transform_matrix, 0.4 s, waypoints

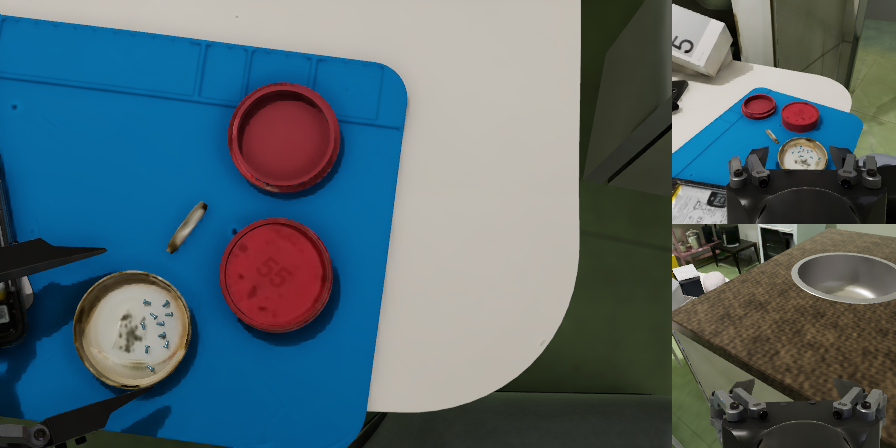R 296 -441 236, 74 32 -59, 40 -92 0, 90. L 208 301 29, 30 -79 -53, -93 -36 2, 70. Camera 167 188 715, 13 1 -99, 2 -100 -1
right matrix: 0.543 0.395 0.741 0.296 0.235 -0.919 0.318 -0.441 0.806 0.002 -0.592 0.236; gripper: 0.090
left matrix: 0.205 -0.931 0.302 0.208 -0.486 -0.365 -0.794 0.301 0.849 0.016 -0.528 0.029; gripper: 0.070

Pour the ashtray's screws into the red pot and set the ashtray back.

left matrix: 0.158 -0.951 0.267 0.204 -0.473 -0.310 -0.825 0.304 0.867 0.004 -0.498 0.028; gripper: 0.071
